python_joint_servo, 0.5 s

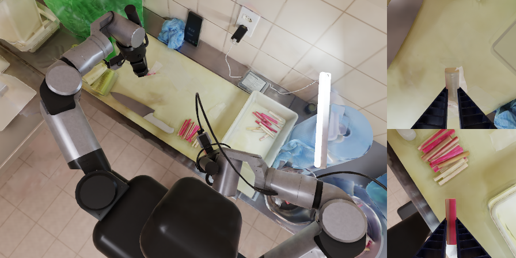R joints 63 -173 -89 -129 -86 56 -38, 262 27 82, 17 29 -94, 87 -50 0, 16. L joints 84 135 80 -68 116 74 -46, 419 451 83, 0 0 -100, 70 71 0, 17. Camera 134 15 962, 21 14 -97, 55 -83 0
right.servo_j([1.103, -3.025, -1.558, -2.247, -1.508, 0.977, -0.655])
right.gripper.move(0.016)
left.servo_j([1.474, 2.359, 1.392, -1.182, 2.032, 1.299, -0.805])
left.gripper.move(0.017)

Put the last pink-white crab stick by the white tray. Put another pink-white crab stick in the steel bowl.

right.servo_j([1.125, -2.866, -1.542, -2.346, -1.512, 0.968, -0.727])
right.gripper.move(0.014)
left.servo_j([1.425, 2.302, 1.398, -1.450, 1.966, 1.267, -0.868])
left.gripper.move(0.015)
